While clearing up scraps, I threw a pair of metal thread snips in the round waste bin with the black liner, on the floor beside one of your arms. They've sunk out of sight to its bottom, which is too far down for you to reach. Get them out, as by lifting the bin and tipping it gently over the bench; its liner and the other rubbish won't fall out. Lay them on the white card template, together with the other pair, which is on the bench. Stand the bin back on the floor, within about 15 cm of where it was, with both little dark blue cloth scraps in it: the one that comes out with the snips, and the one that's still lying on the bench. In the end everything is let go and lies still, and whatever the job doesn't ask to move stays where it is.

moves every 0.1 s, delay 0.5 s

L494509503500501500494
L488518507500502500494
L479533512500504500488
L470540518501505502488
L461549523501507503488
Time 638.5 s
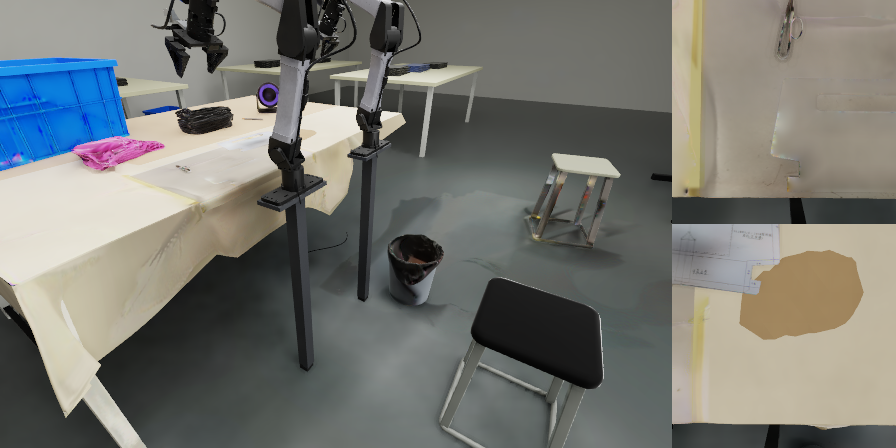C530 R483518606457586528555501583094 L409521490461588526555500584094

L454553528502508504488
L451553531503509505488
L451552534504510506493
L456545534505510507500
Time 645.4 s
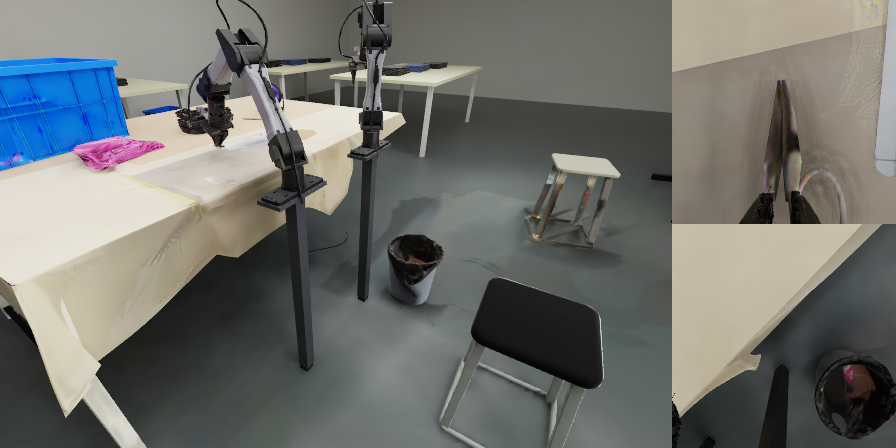C530 R536546631493596526599503514081 L391591562476592531572496569010

R568535467491531502500 L519481543504495508500
R560543463491529502500 L505489525504494507500
R552550460491526502500 L493494513504494507500
R537563464493521502500 L485492507504494507500
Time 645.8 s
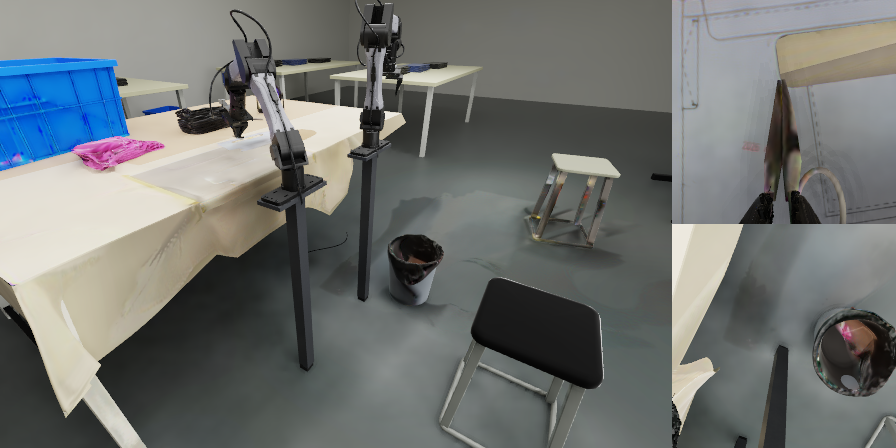C530 R558556629501598518598503482081 L402589583476592532575496566010

R528571470495516500500 L480488507506494508500
R518578479497511499500 L480486507506495508500
R514580485498508497500 L480484508506495508500
R514581490500506495500 L479480510507496508500
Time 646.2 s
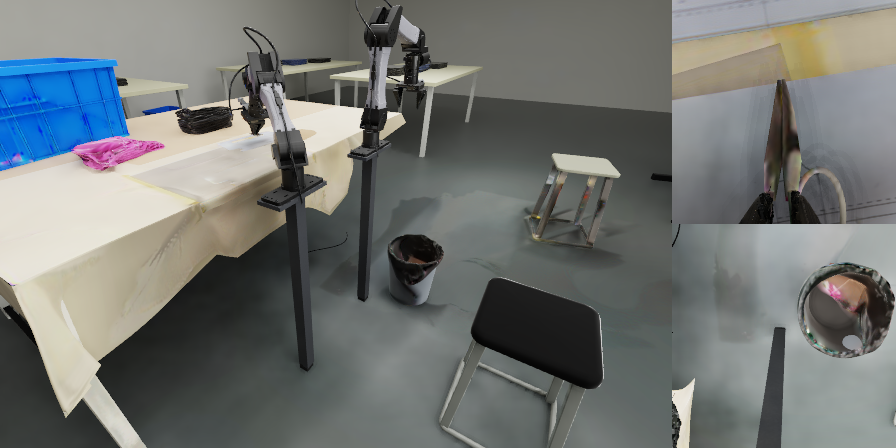C530 R584570617502600506584501446081 L417592599476592532576497565010

R514581492501506494500 L480479511508496508500
R515581493501506493500 L479478511508496509500
R516582494502506493500 L480477511508496509500
R516582494502506492500 L482478510508496508500
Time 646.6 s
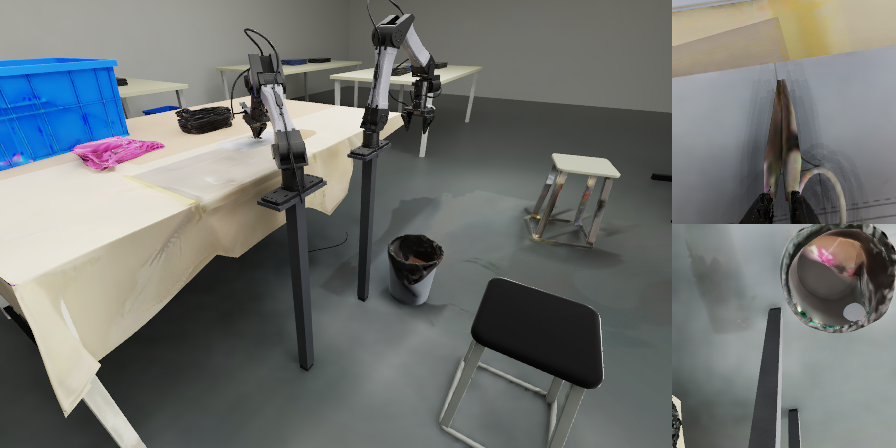C530 R590594605498600498574500433081 L418594598476593529575498566010

R515582493502506492500 L485480508506497506500
R514575494501505492500 L489483506505498504500
R514568495501505493500 L492485503504499502500
R517553499502505493500 L495486503504499501500
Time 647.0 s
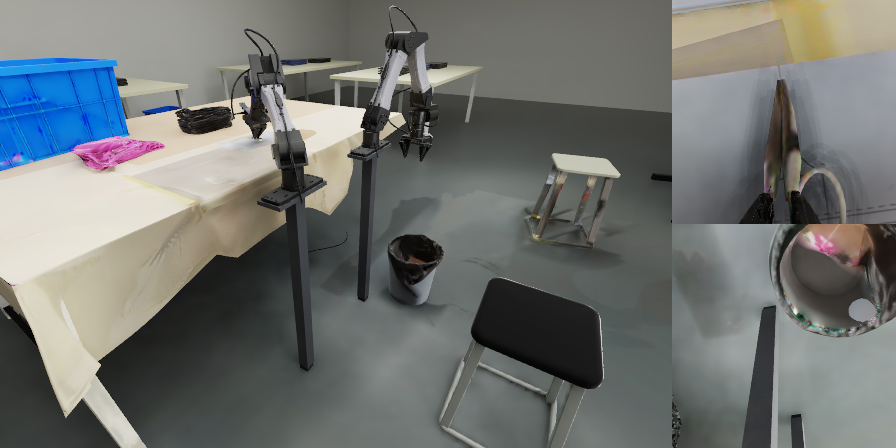C530 R589622599497600495571498430081 L417595598475592530575499566010

R519541502502504493500 L498487503
R515526501502503494500 L501488502
R509517500500503496500 L502488502
R505509498499502498500 L502489502
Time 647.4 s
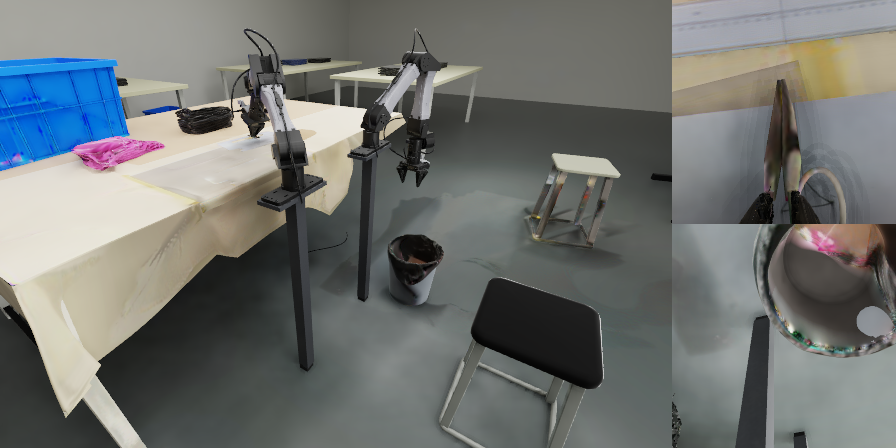C530 R588649594498600493568496427081 L413593599469590532573501568010

R503506497 L502490502
R501504496 L502495501
R499504495498502501500 L502499500
R498504494498502501500 L502502500
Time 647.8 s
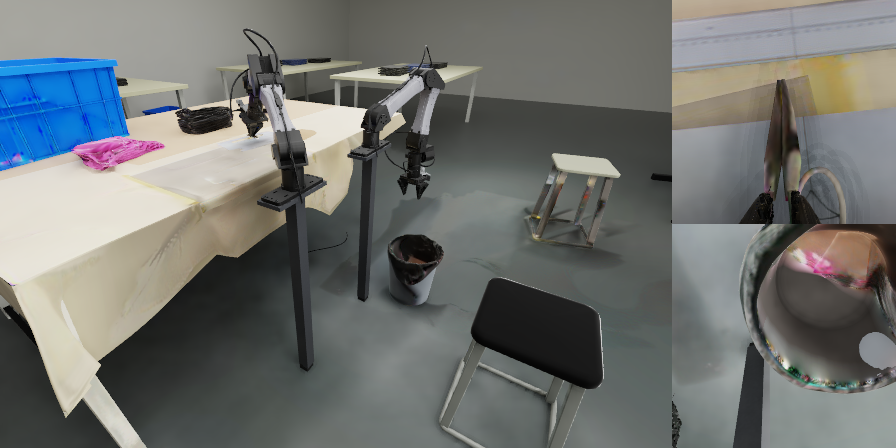C530 R591662594503600495566495425081 L412593600468589533573500569010

R498504494498502501500 L502502500
R498504495498502501500 L502502500
R498502497 L502502500
R499501498 L502502500
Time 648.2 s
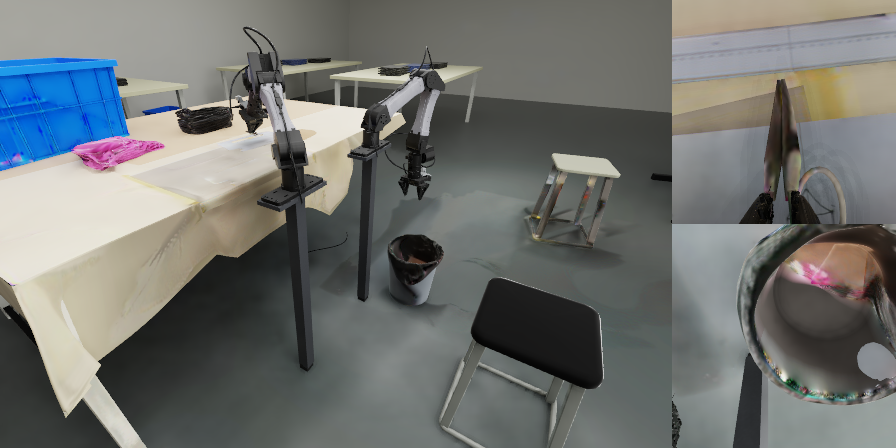C530 R593663595505600496566494425081 L412590600468588535572500569010

R498500498 L502502500
R498500498 L502502500
R498500499 L502502500
R498500499 L501502500
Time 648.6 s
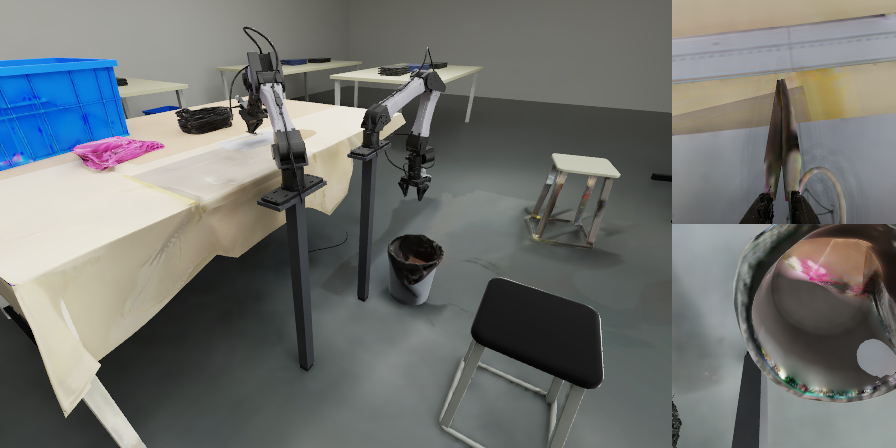C530 R592663594504600495565494424081 L412589600468588535572500569010

R498500499 L501502500
R498500499 L501502499
R498500499 L501502499
R498500499 L501502499
L501502499
L501502499
L501502499
R495512499 L501507499
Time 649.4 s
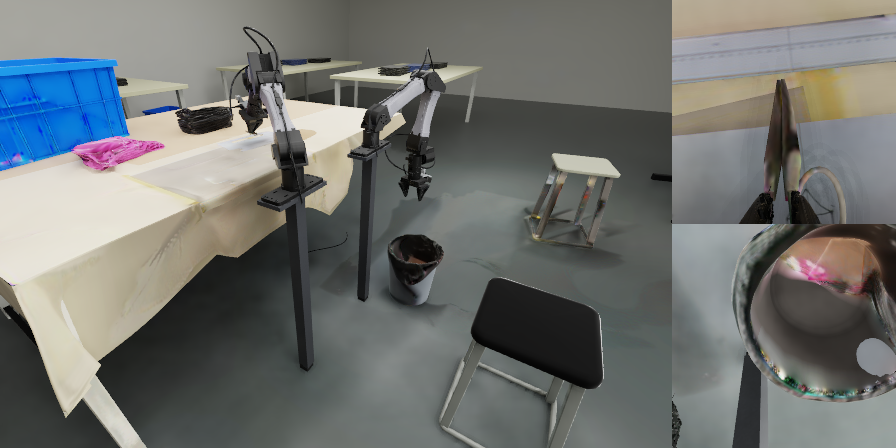C530 R593664594505600495564493424081 L412589600468588535572499569010

R490525499 L502513499498501500500
R483544499 L501518499
R482556502 L501523499
R482566506503499496500 L500527498
R483571508504499494500 L500528499
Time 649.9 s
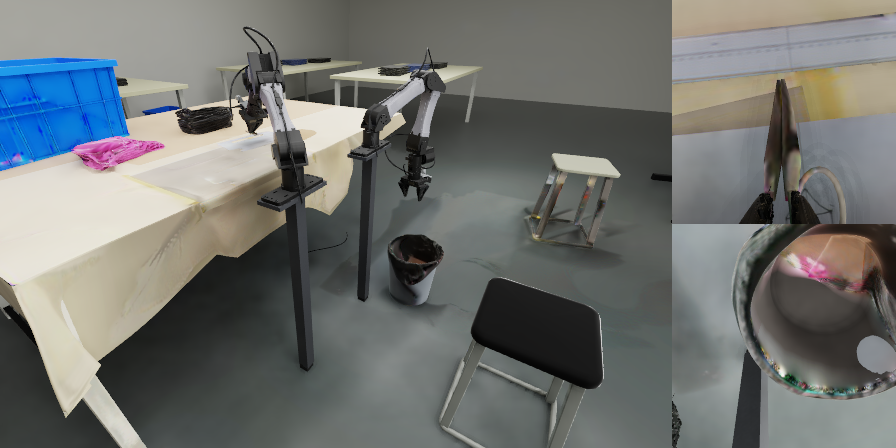C530 R592664593504600494564493424081 L412589600468588535573499569010

R487569508505500494500 L499523500499501500515
R490565508505501494500 L499518502500501500515
R498554510505501494500 L499517501500501500526
R502547510505501494500 L500517500499501500517
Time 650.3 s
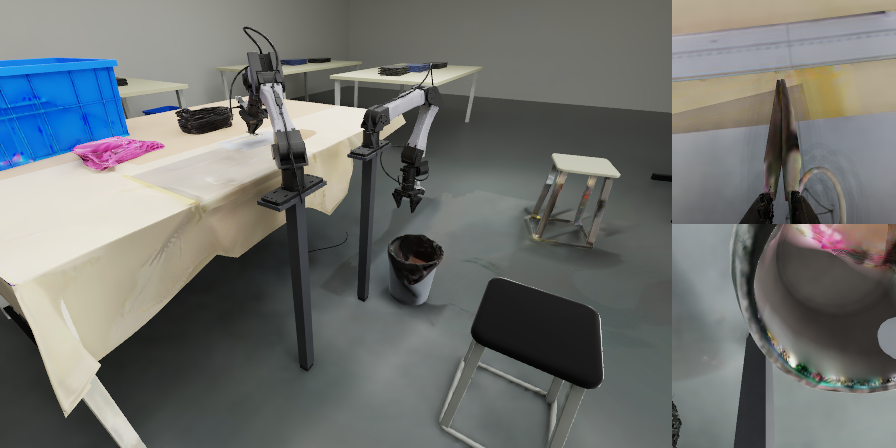C530 R585676589499600490564493424081 L412590600468588535573499569010

R505538510504500495500 L502509497498501500508
R507533509503500496500 L504499496
R506527508502499497500 L510485491497502499500
R502523505 L516471485496504499500
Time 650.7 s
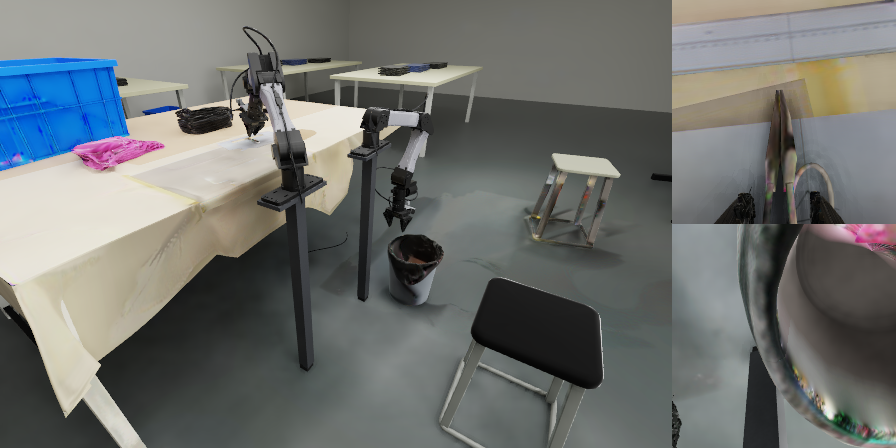C530 R576704588500600491565493424081 L412592600468588535573499569028

R498516501500499500480 L534463472491510497540
R496512498499499501480 L550460463487516495540
R496505498499499501470 L564464454482523493519
R497502499499499501479 L571474447479527491500
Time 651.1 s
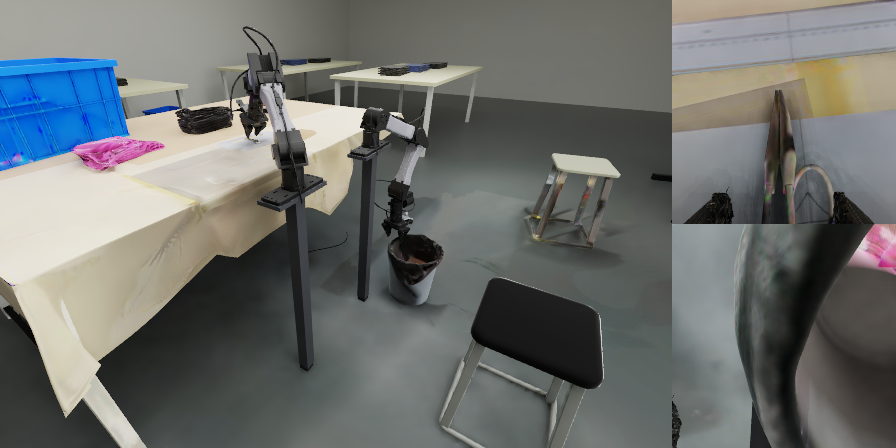C530 R577718590504600494564493423081 L412593600468588534573499569040

R498500501500499500470 L570482438476528490500
R499500501500499500479 L567484432474528489500
R499500501500499500470 L559483434476526490500
R498500501500499500479 L553481436478524490500
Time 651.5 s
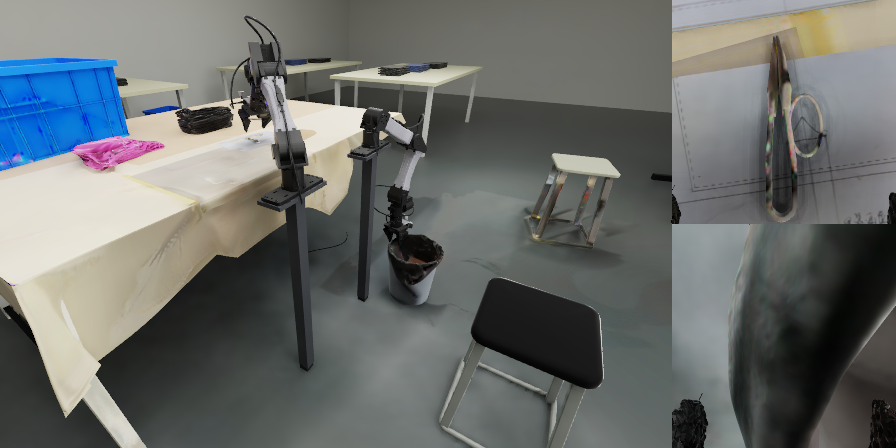C530 R577723590504600494564493423056 L420582593473591531577501564079

R498500501500499500495 L542484444481520492500
R495500504503500502500 L534488451483516493500
R495500505503500502500 L523494462487512494500
R495500504503500502500 L517498469489509495500
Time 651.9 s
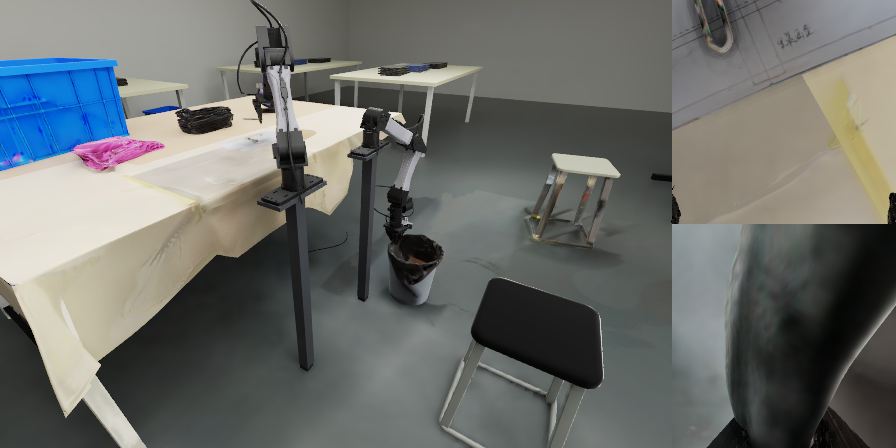C530 R577724589504600494564492423014 L440573580487597519591503542079

R495500504503500502498 L512499476491506496500
R496500504503500502498 L510499481493505497500
R496500504503500502498 L508499484494504498500
R496500504503500502498 L508499485495504498500
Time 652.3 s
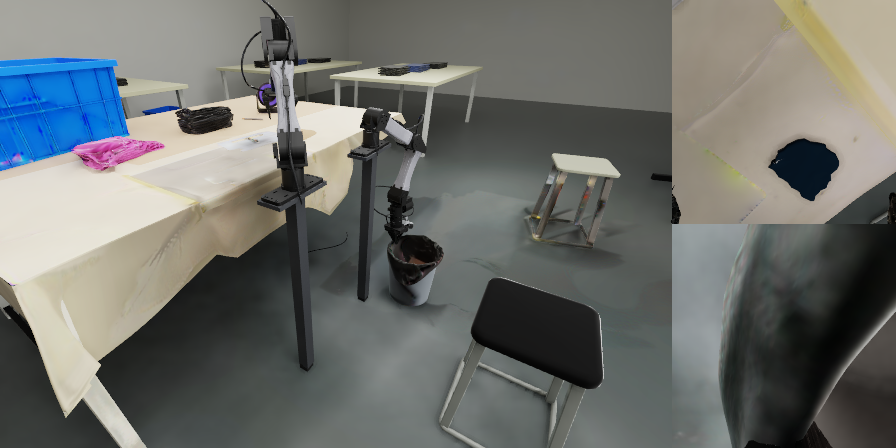C530 R578724589507599491564489424004 L451567569495599510596502527079

R496500504503500502498 L507499486495504498500
R497500504502501502498 L507499486495504498500
R498500504502501502498 L506499488496503499500
R498500504502501502498 L505499492497502499500
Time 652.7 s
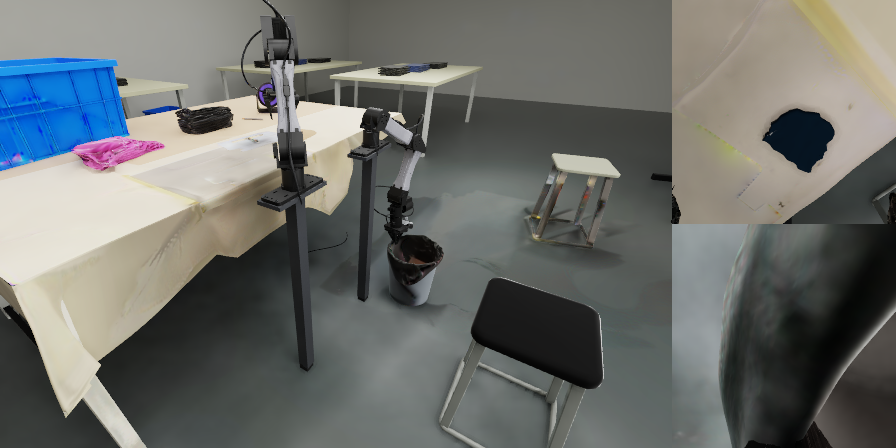C530 R578724589507599491564489424004 L453567565498600505597500522079

R498500504502501502498 L503500495
R498500504502501502498
R498500504
R498500504
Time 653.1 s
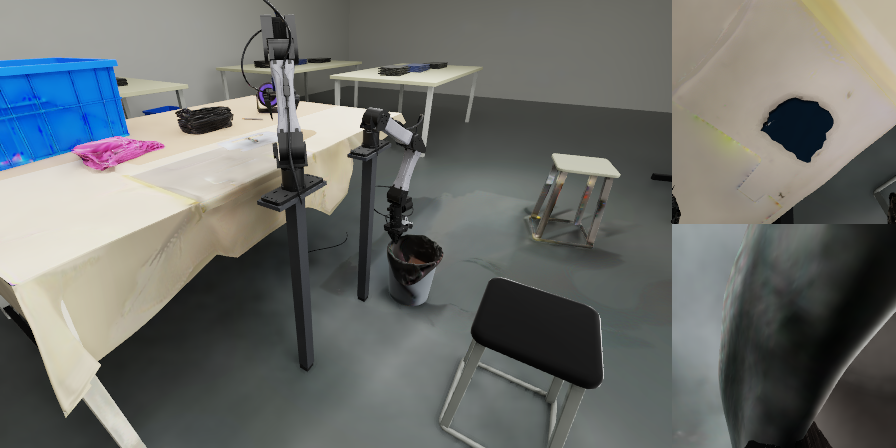C530 R577724589507599492565489424004 L454567563499600502598500520079

R498500504
R498500504
R498500503
R498500503
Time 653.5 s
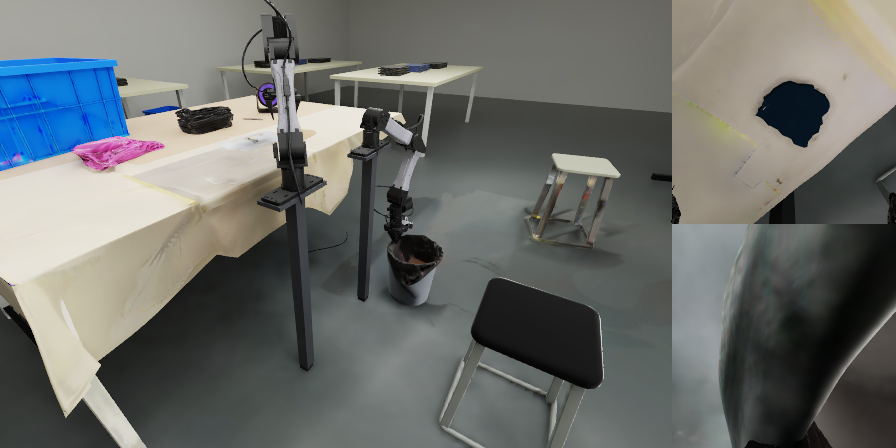C530 R577724589507599492565489424004 L455567561500600500598500519079

R499500503
R499500503
R499500502
R499500502
R499500502
R500500502
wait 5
R500493502
R501487503
R503474505
R509464505499500498497
R519449508497499496497
R530439512495499492498
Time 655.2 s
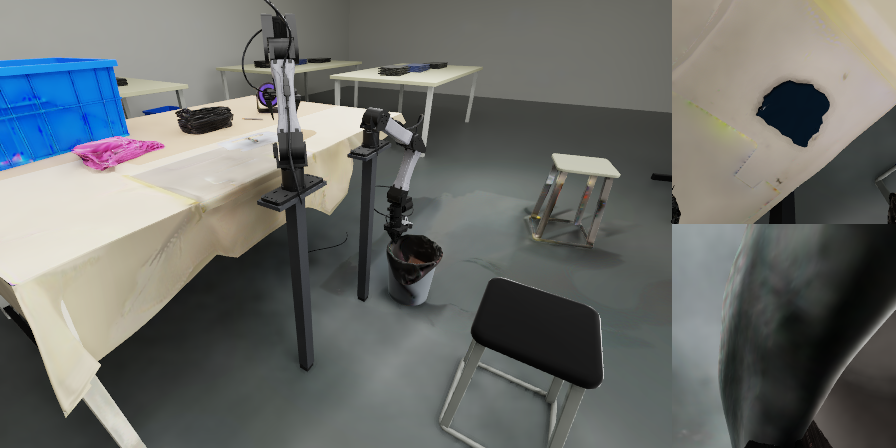C530 R577724589506600493564491424004 L455567561500600500598500519079

R546427516492499486498
R560420518488499481498
R564416521487499480498
R561415519487499481498
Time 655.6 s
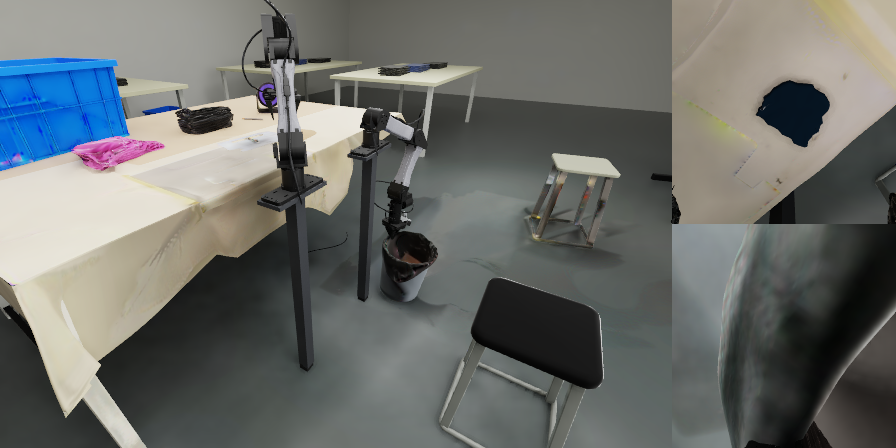C530 R571717593494600500560504420004 L455567561500600500598500519079

R553416513485500483498
R545417506483500486498
R539417501481501488498
R537417499480501488498
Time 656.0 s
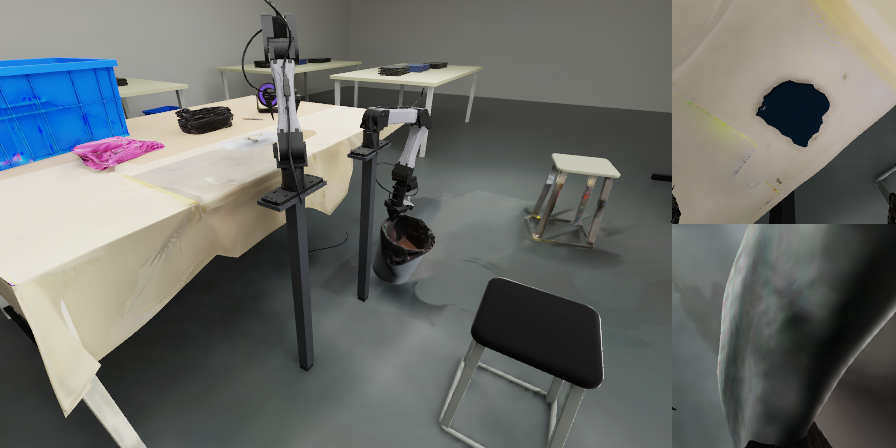C530 R572698601486599507555513417004 L455567561500600500598500519079

R533415498480502488498
R535413501481502487498
R532409504483504487498 L500504500500494500500
R530405505485506486498 L501508499500489500500
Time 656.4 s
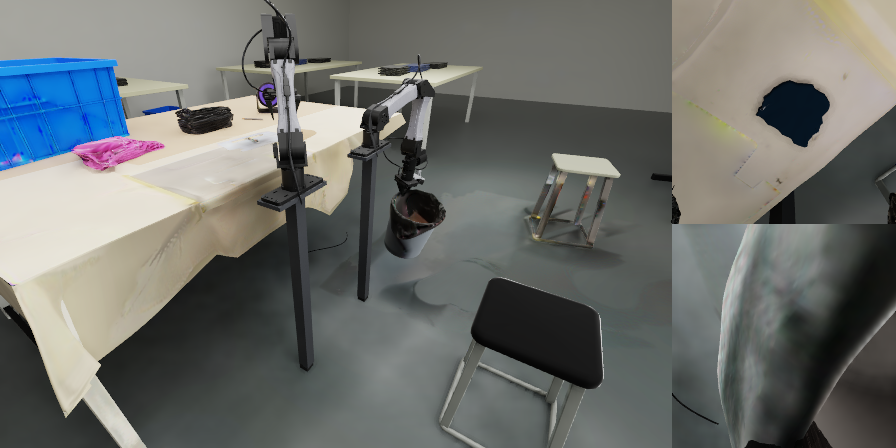C530 R586668618492599513549515414004 L455567561500600500598500519079

R522402503486509486498 L503514498500479500500
R515401500487511486498 L504517498502472500500
R510402497487513487498 L505520499503463501500
R508402495487514487498 L506521501504456501500
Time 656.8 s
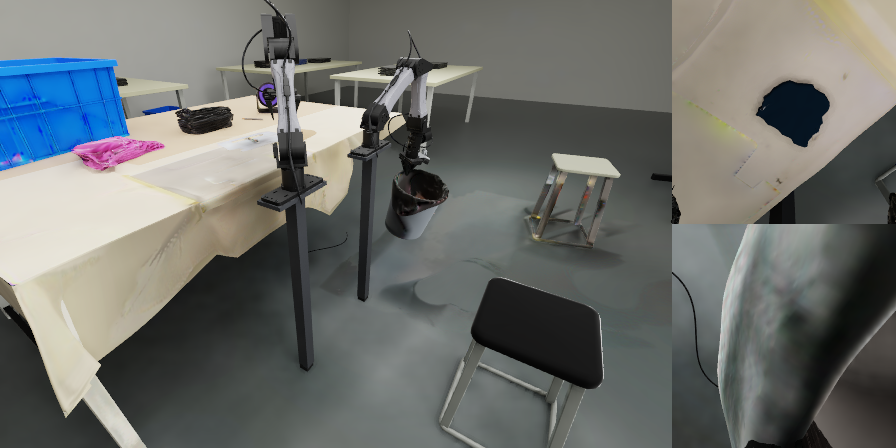C530 R589647624488599510543514411004 L455567561500600500598500519079

R508401495488515487498 L507522504505453502500
R508400496489515487498 L507522505505452502500
R509398496492515486498 L506519505505457502500
R509397496495515486498 L505515506506461502500
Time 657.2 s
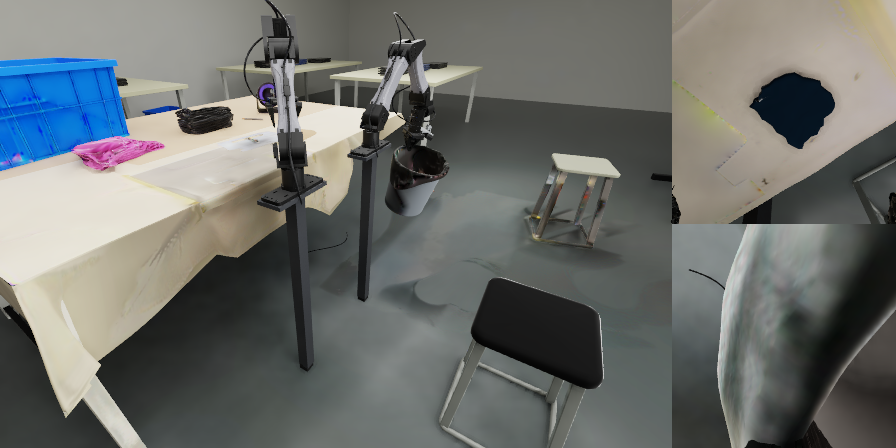C530 R591620635488598513532516406004 L456572559501600496595500532079

R511397495501514484498 L503516507506472502500
R512396495506514483498 L502519508505480502500
R515395496512513482498 L501520509505488501500
R517393499516513481498 L501521509504493501500
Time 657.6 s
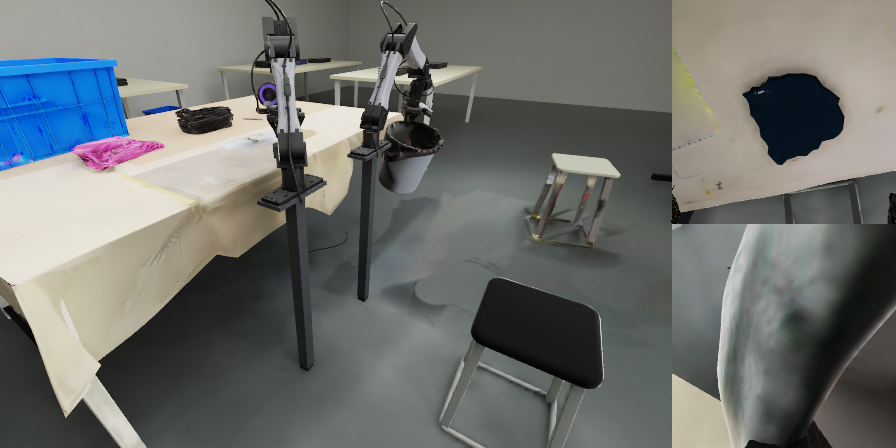C530 R586590643486598516512517402004 L458583555501600495570503571079

R519392502520512480498 L501521508503496501500
R520390503522512480498 L501521507502497501500
R519395502521511480498 L501520505
R519399500521510480498 L501520503
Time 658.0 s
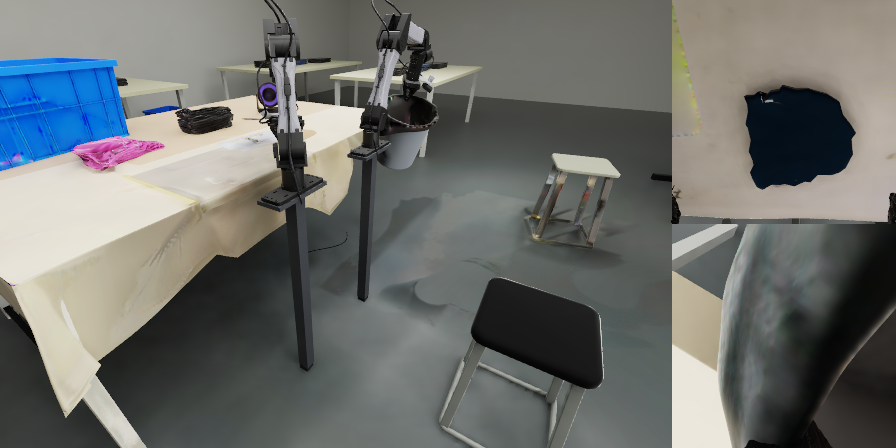C530 R584562650488596527495526404004 L459589554501600497549502587079

R519417498517509480498 L502520502
R521435497513508481498 L502520500497499500500
R523458497508507482498 L502519499496499500494
R526472499505506482498 L502518498496499500494
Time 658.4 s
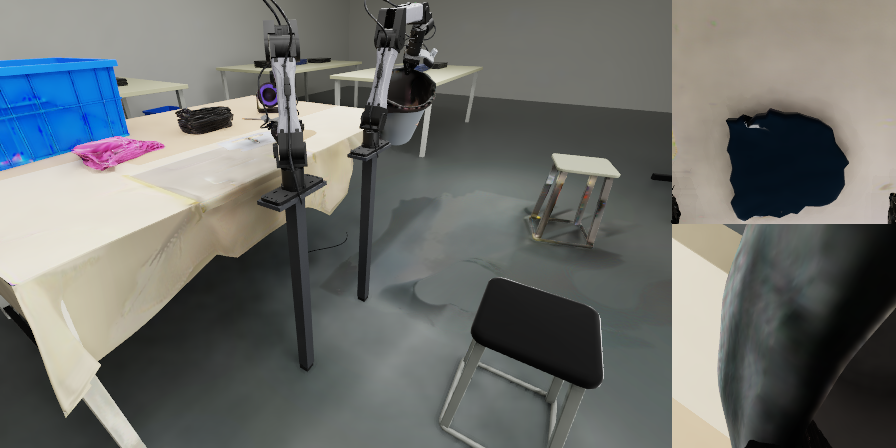C530 R583535654493589546483544412004 L459593556500600502546498589079

R529481501503506481498 L502516498496499500488
R531482502503506480498 L502515498496499500488
R532479503505505478498 L502515497496499500488
R532477503506505477498 L502515497496499500488
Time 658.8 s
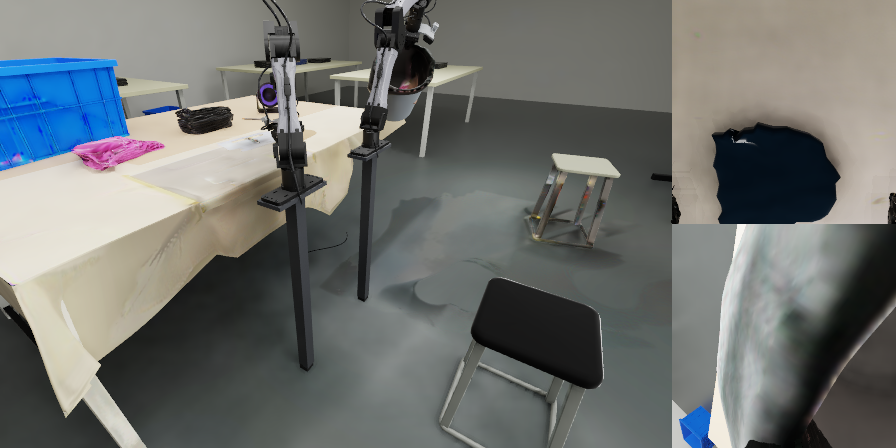C530 R581512655497579561479560422004 L459595557500600504545497589078

R532477503506505477498 L502512498497499500488
R532477503506505477498 L502507499498499500488
R532478503506505478498 L501503500499500500488
R531481503505505479498 L501503501500500500488
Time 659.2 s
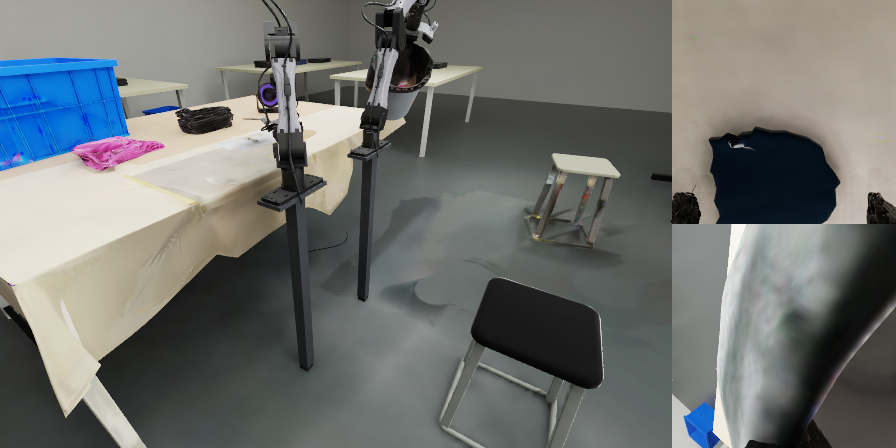C530 R580512655494580560476557421004 L459596557500600504545497589062

R529485503504506481498 L501503501500500500488
R526488502503506484498 L501503501500500500488
R521490501502506487498 L502503501500501500488
R516491499501505490498 L502503501500501500494
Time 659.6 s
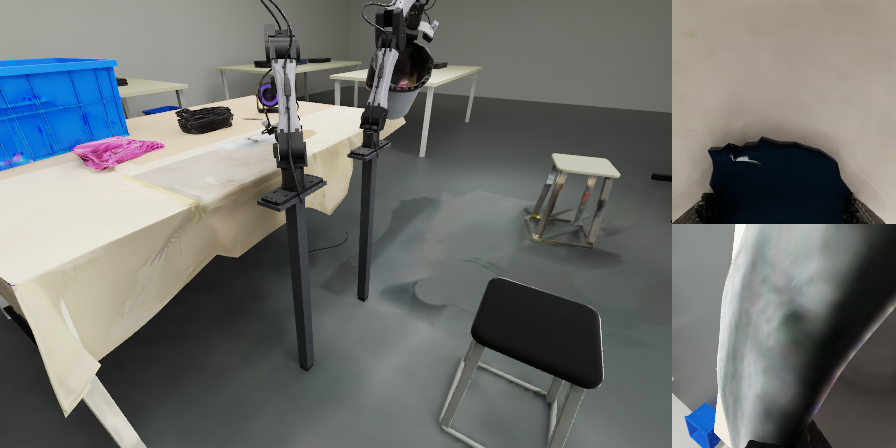C530 R580511655495579561477558422004 L459598556500600501544499590047

R511493498501504493498 L502503501500501500494
R507494497501503495498 L502503501500501500494
R504496498501502497498 L501503501500501500504
R501497498 L502502500
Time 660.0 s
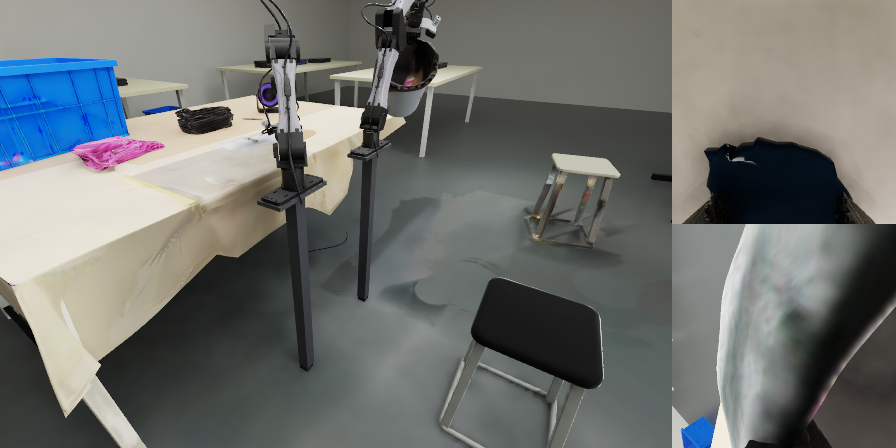C530 R584509656504577563483563424004 L459598556500600500544500590041

R499498498 L501502500
R499501498 L501502500
R499503500 L501502500
R499504500 L501502500
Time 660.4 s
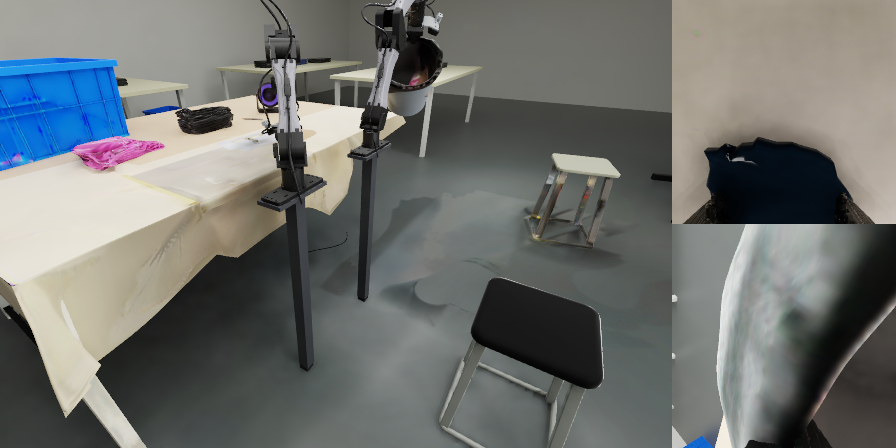C530 R588507656511577563485564425004 L459598556499600500544500590040

R499502500 L501503500
L501503500
L501502500
L501502500
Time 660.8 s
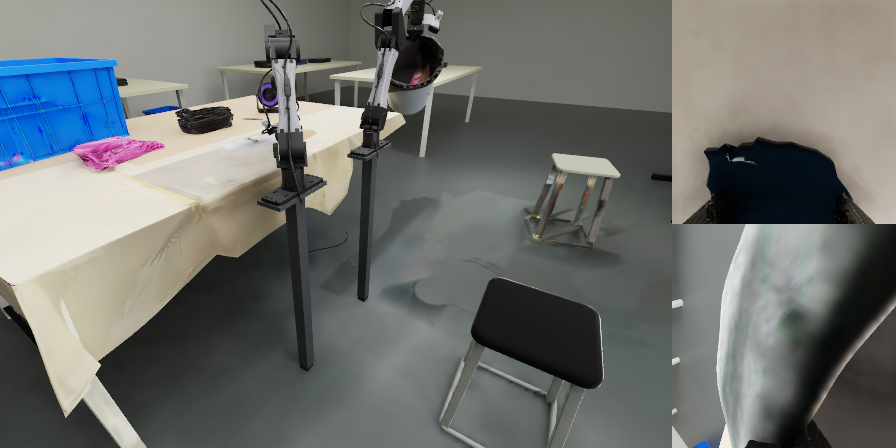C530 R588506655513576564485566426004 L459598556499600500544500590040

L501502500
R487497507501497500498 L501493500
R475496515502494500498 L500485500
R455494524504489500498 L494469498501501498500
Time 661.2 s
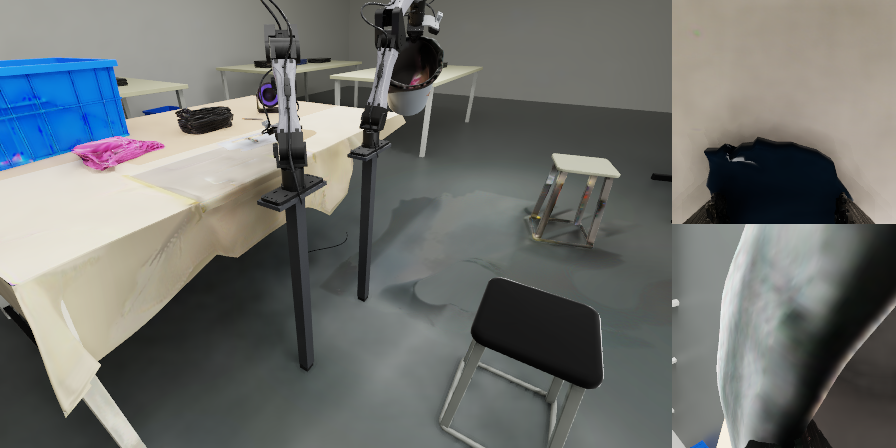C530 R588507655512576563485565425004 L459598556499600500544500590040

R436491532505485500498 L487454496503501497500
R422489533507483500498 L464449484508502494500
R416487531508482501498 L444447473514504491500
R416486525508483501498 L427446461521505492500
R417485520509484501498 L427450456525508494500
R417485515509485501498 L437453456529512499500
R417485511509485502498 L443452459533515503500
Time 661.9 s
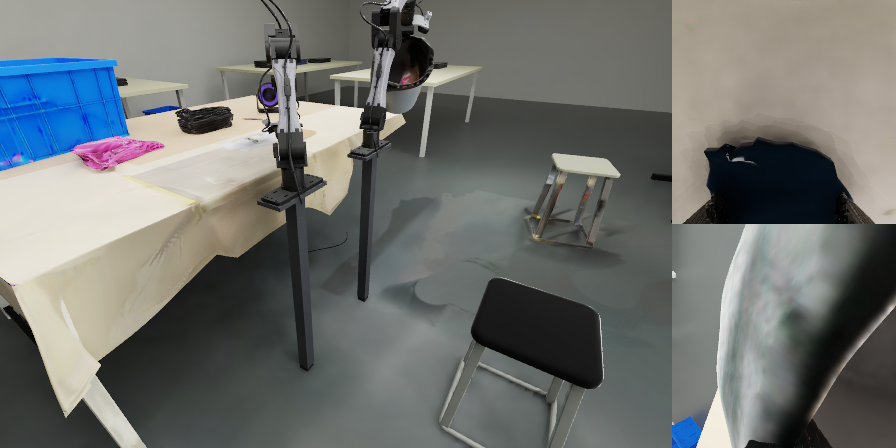C530 R574506662505575566496566425004 L459596556501600500545499589040

R417483505509485503498 L448449456535516511500
R417482501510485504498 L450445453536516517500
R417483495510485504498 L456442450535517525500
R416483491511485505498 L460439449534516531500
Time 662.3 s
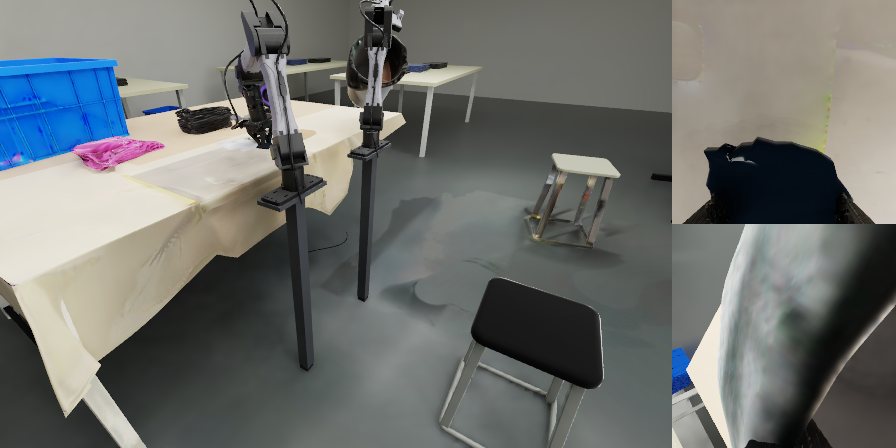C530 R543503670488571570512571430004 L436586543510598515541482590040

R416487488511485505498 L468438445530516538500
R416490486512484506498 L474436443527515544500
R418492483513484507498 L483436445521514548500
R419491480513485508498 L489436448516513551500
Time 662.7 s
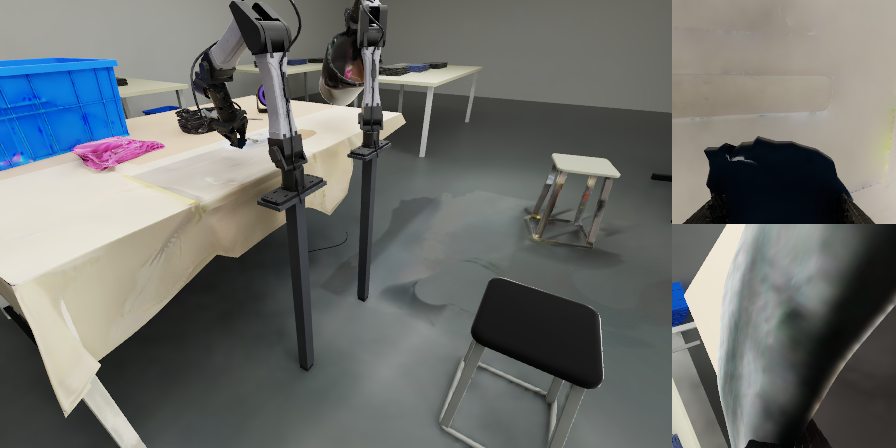C530 R514501669472567569524575438004 L419577524508591540546461580040

R420488475514485509498 L496442458510511548500
R421484471515485511498 L501447465506510544500
R423482465515485512498 L504455477503509537500
R426480461514485513498 L505461483501508532500
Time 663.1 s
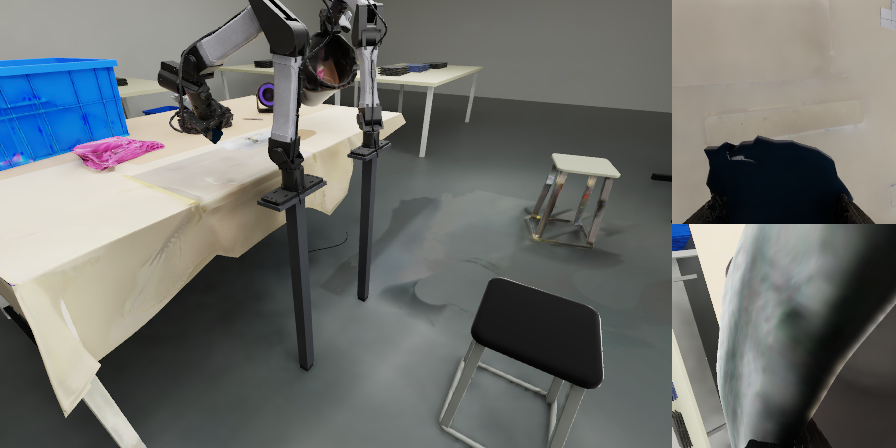C530 R485503661455563563535578448004 L408565503486577562561457567040

R429478456513485514498 L507469491500507524500
R431477452512485516498 L506473494500505520500
R435477446511486517498 L506477498501504515500
R438475443511486517498 L506480499501503512500
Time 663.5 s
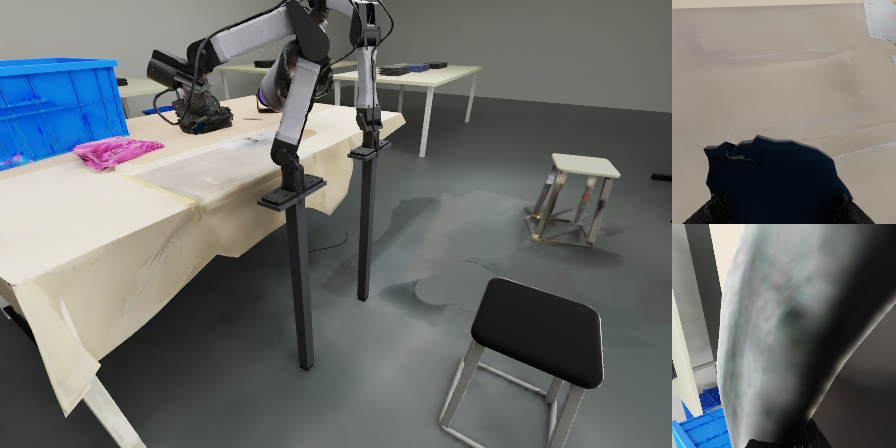C530 R459509649440559554543581459004 L404553487462561569575477562040

R443473438510486518498 L505481499501502511500
R446471436509486520498 L505482499501501510500
R451471433508486521498 L505482499501501510500
R455470431507486522498 L504481499501501510500
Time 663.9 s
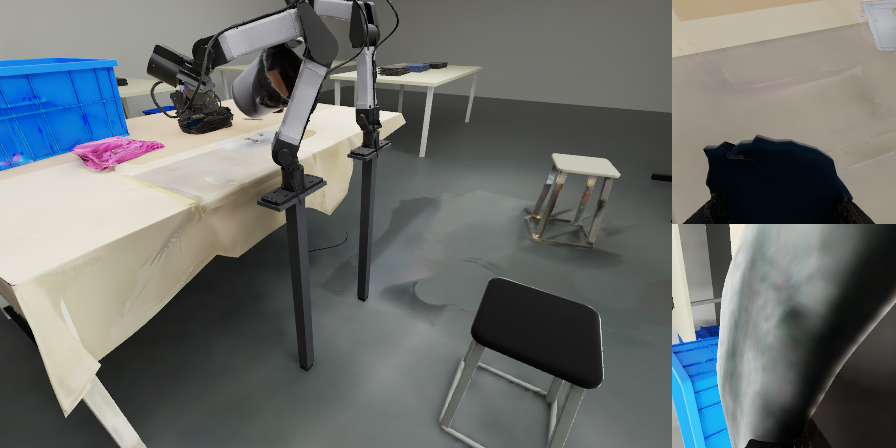C530 R436512630427554542546584472004 L404548484455555571580490558040

R459471430506487524498 L503483499501501509500
R462471430506487527498 L502489500501501506500
R466472430505488531498 L500495500
R469470430504489534498
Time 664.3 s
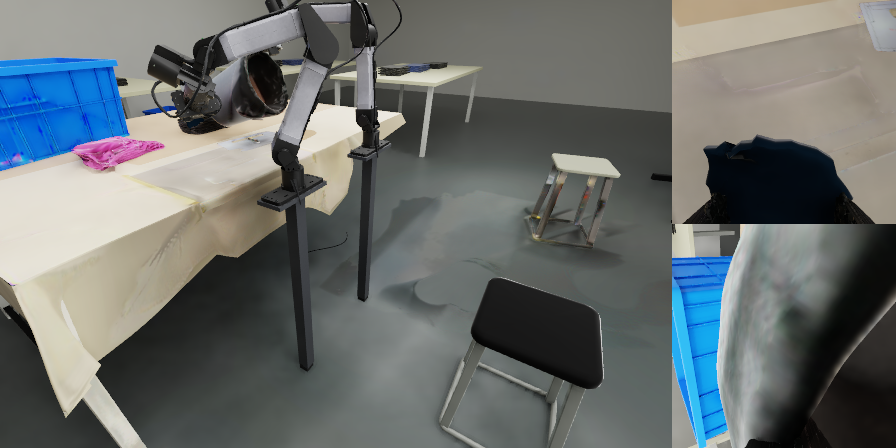C530 R419517606417548527546588484004 L405548484455554572581491558040

R474467429502489536498
R476463428500489538498
R475461437498491540498
R472465445497493540498
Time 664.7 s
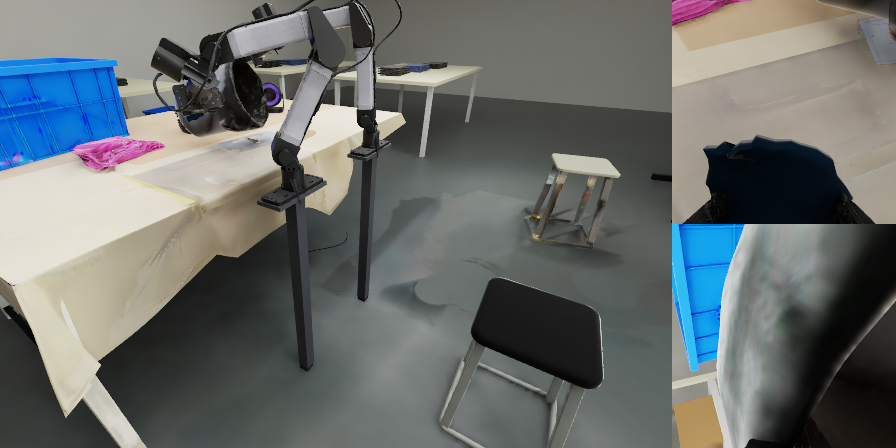C530 R407523580410541510541591495004 L406543484452549572582497557040

R466473459495496541498
R464479469494499541498
R465479480494501540498
R467473487493502539498
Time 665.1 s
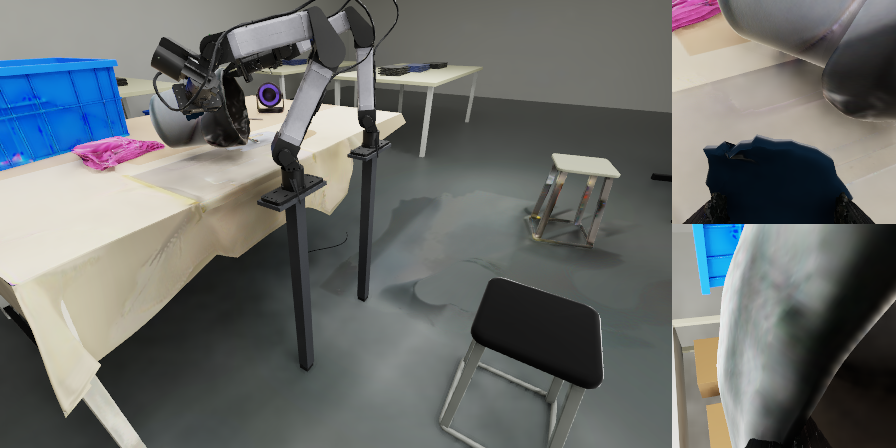C530 R403529554404527493527596501004 L406543484452549573582498556040

R470460492493502538498
R472446494492503540498
R475451494493503537497
R478456494493502535497
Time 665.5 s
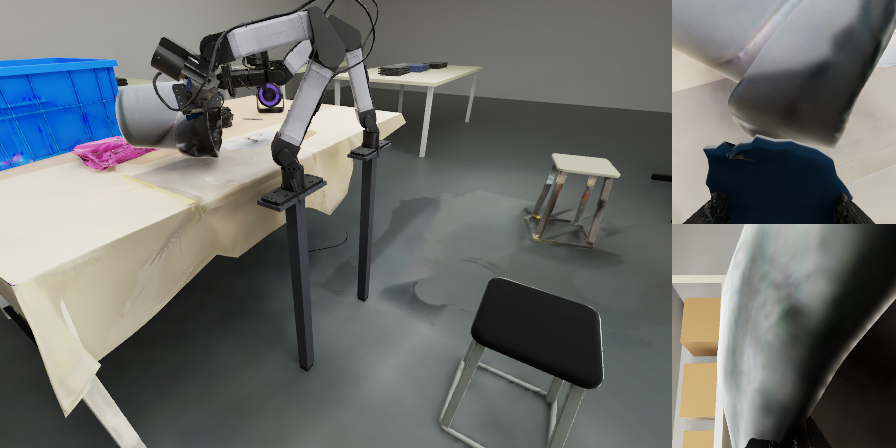C530 R395532539402507483507600501004 L406543484451549573582498557040

R486459496494502530497
R494460497494502527497
R501460499495502523497
R504460499495502521497
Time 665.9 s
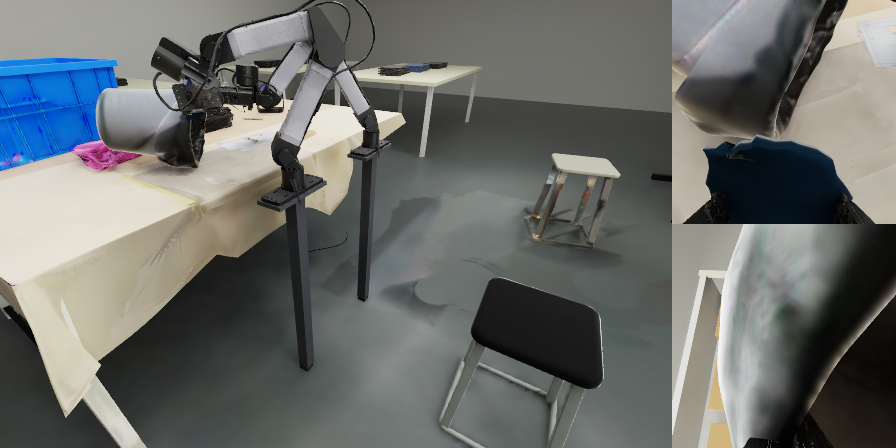C530 R382540535402488483489599498005 L406543484452549573582498557040

R506462499495502520497
R506463500495502519497
R506464500495502519497
R506465500495502519497
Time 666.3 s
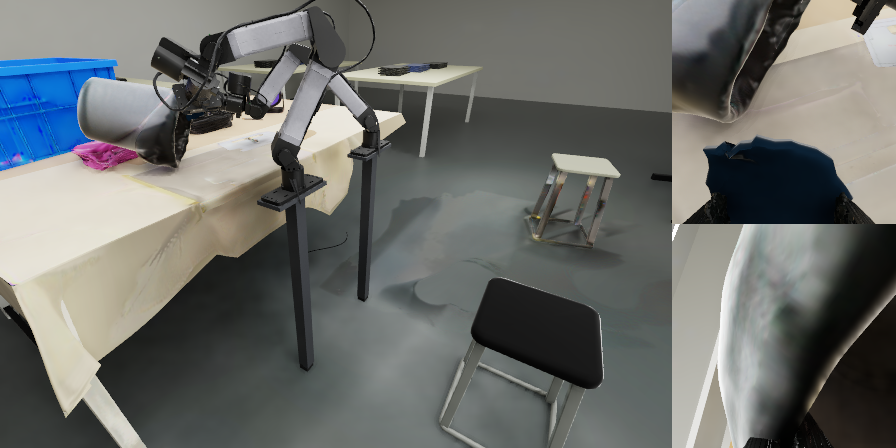C530 R375540533404478483478597497005 L406543484452549573582498557040

R507466500496502518497
R509468501497501516497
R510472502497500513497
R509477502498500511497
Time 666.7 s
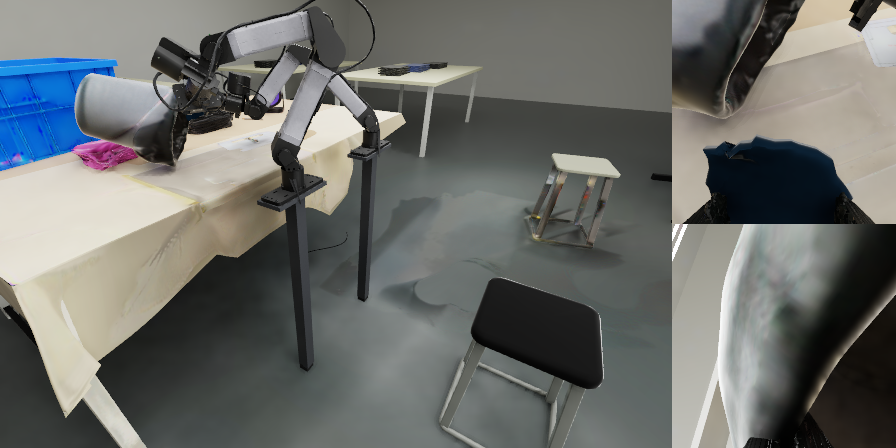C530 R374538533405475483475597496005 L406543484452549573582498557040

R507483502499500508497
R505488501499500506497
R504492501499500505497
R504494501500500504497
